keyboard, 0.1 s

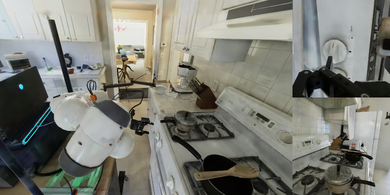R 55 617 673, 93 36 11, 36 -93 5, 86. Camera 614, 1 47 88, 100 -3 0

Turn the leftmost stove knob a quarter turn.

-
